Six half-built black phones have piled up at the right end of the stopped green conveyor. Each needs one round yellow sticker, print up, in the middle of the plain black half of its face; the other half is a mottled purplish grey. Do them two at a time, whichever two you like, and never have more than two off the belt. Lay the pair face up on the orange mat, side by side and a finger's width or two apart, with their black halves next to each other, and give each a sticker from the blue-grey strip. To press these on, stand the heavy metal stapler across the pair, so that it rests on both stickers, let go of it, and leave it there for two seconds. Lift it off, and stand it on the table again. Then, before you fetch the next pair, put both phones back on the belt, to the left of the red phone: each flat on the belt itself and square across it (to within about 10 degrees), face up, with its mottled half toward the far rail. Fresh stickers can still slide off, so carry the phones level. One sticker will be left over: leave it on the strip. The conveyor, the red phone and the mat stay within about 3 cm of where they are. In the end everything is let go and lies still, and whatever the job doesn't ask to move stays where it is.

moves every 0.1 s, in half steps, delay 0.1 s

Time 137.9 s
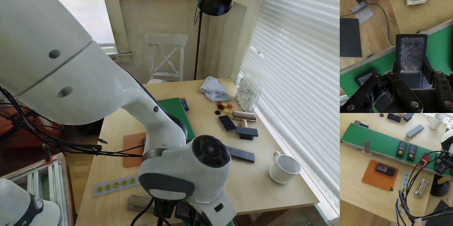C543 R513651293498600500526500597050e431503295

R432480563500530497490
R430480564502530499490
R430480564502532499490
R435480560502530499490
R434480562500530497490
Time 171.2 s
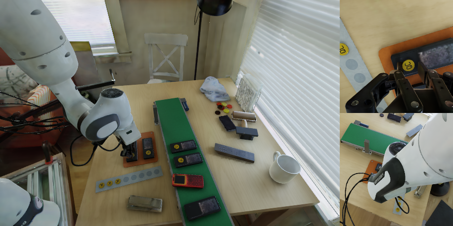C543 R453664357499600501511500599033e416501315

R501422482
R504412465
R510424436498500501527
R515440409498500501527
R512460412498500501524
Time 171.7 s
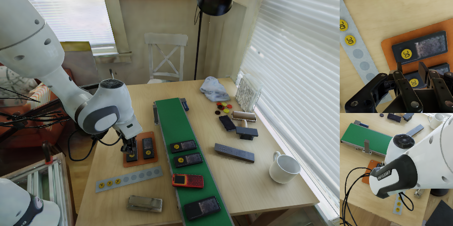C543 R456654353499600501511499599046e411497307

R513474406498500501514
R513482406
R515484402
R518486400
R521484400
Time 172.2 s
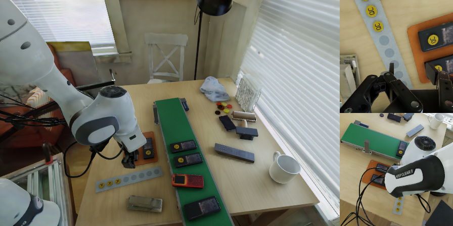C543 R462652337499600500511500599060e409494300

R520484403
R520484403
R521486405
R521486407
R519486411
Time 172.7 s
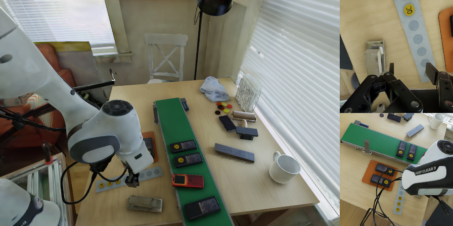C543 R468652319498600499511501599060e409494294

R516488421
R512488432
R506488451
R503494463
R500500473
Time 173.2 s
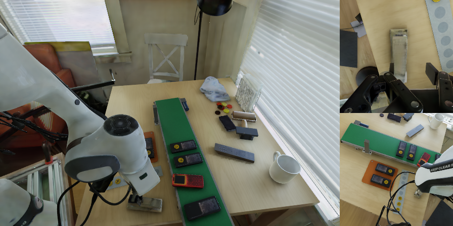C543 R472652307498600499511501599060e410494291

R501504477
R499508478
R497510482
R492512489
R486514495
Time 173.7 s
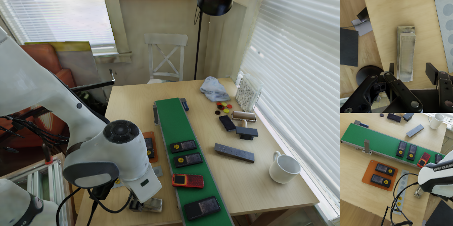C543 R473653304499600499509501600060e411494291

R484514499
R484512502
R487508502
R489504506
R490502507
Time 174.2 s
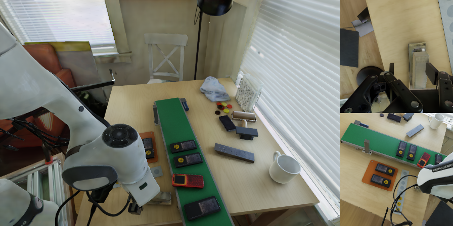C543 R472655303499600499510501600060e413494292

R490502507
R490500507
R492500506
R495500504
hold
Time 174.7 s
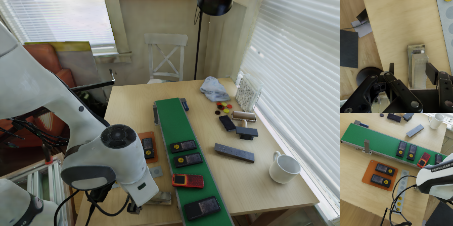C543 R471655304499600500511500599060e413494292

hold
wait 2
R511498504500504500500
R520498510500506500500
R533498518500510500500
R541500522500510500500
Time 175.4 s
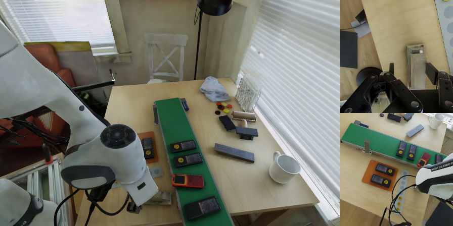C543 R472655305499600501512499599060e413495293

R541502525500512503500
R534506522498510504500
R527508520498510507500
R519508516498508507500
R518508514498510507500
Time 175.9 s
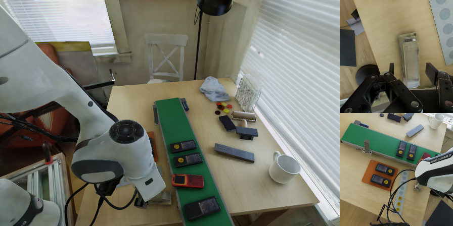C543 R478654308501600501516499599060e415495294

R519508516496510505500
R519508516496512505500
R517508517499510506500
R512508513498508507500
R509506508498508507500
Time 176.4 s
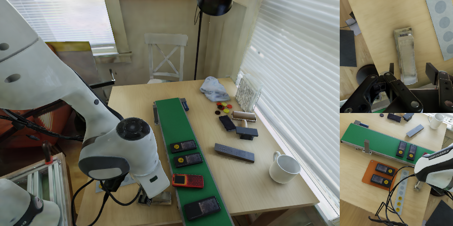C543 R481654310501600501519499598060e417496296

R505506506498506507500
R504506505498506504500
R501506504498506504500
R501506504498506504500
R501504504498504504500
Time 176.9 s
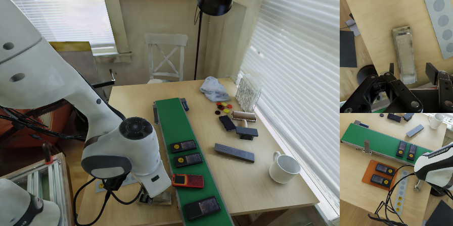C543 R481655310500600501520499598060e417496296

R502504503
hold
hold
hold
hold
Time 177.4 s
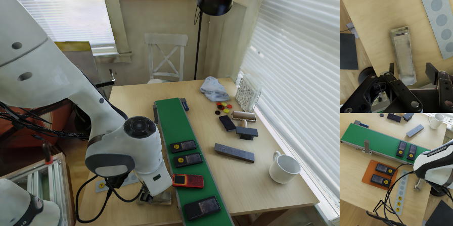C543 R481655311498600500522500598060e418497297

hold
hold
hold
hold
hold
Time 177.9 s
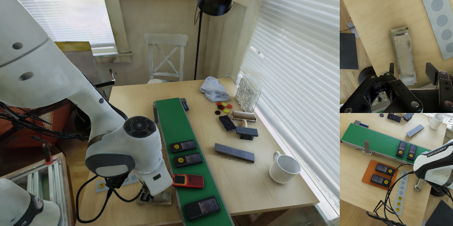C543 R481655310498600500521500598060e418497297

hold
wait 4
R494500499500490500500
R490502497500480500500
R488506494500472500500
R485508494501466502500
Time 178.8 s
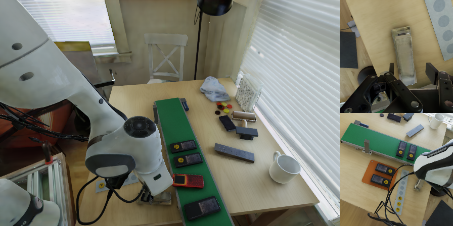C543 R481656310498600499516501599060e419497297

R488512494502474499500
R494518495502482499500
R498530497502490499500
R500544497500494497500
R502550499
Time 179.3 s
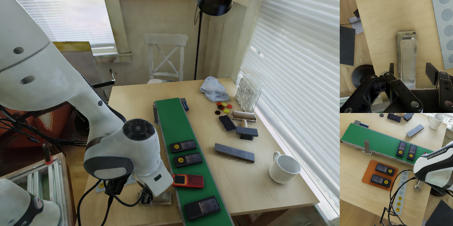C543 R479658309497600500506501600060e420498297

R503550498
R504542499
R509532498
R512522499
R513514500
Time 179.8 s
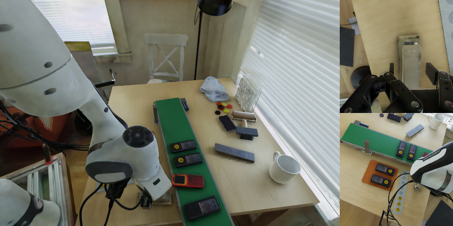C543 R478664309497600499506501600060e425500300

R513510500
R510508500
R507508500
R504508499
R503504500502498499460
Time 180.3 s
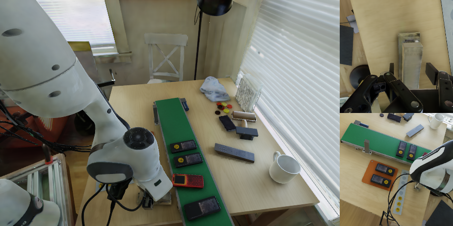C543 R479665309498600500505501600060e427501300

R502502499500500500460
R502500499500500500460
R500498500500500500469
R500498500500500500479
R499498498500500500486
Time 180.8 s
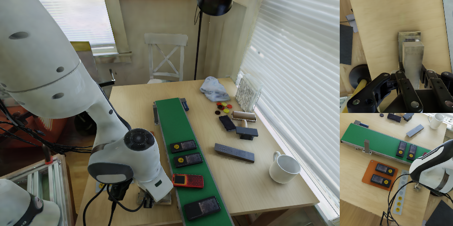C543 R479665309498600500505500600029e427502300

R499498498500500500486
R499498498500500500486
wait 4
R499486498
R499474498
R499454498
R498436501
R491434519501496502490
R483440535503496500490
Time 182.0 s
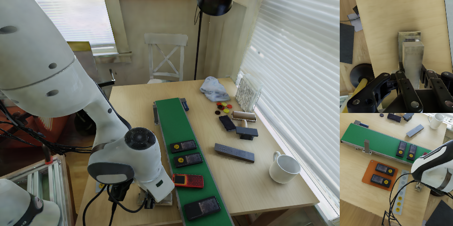C543 R481661308498600499503501600029e425500300

R468456561503494500490
R459470580500492500490
R463478567
R462482576498496501490
R462484580500496500490
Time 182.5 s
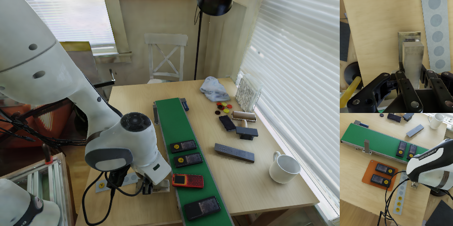C543 R477658319499600500498500600029e419498301

R462484580500496500490
R459484590500494500490
R460484594500494500490
R464484589500494500490
R466484592500494500490
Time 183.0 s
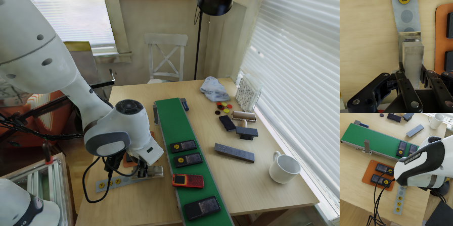C543 R470658334499600500492500600029e417498305

R469484593498494501490
R471486589
R473490585498496501490
R474494576497494500490
R479496565496494501490
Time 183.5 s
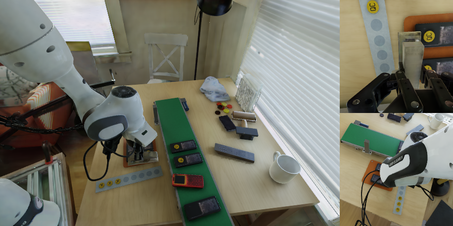C543 R465656349499600501487498599029e414498308

R484498552
R488506541
R491510534496498501490
R491514529
R492514526
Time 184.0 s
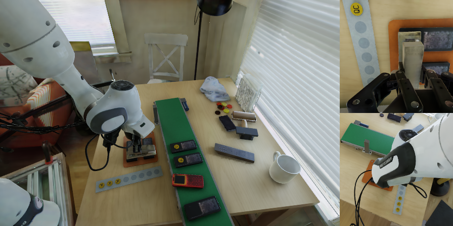C543 R462657356498600501483499599029e414499311

R493512525497500500490
R496512518
R497514512
R497514510
R500510510
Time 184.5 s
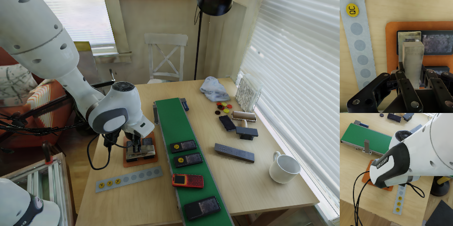C543 R461660357497600499482500598029e416500314

R501504512
R501500514
R501498514
R501498514
R501498512
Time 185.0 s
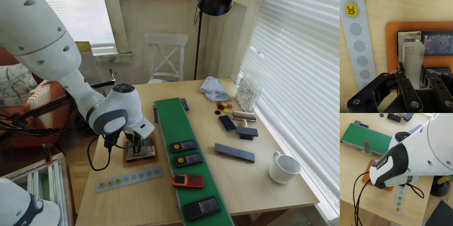C543 R461660357498600499483500598029e416501315

R500500507
hold
hold
hold
hold
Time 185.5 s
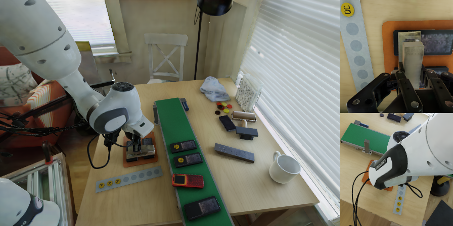C543 R461660358498600499483500599029e416501315

hold
hold
R500498500500500500527
R500498500500500500527
R500498500500500500527
R498500497500500500518
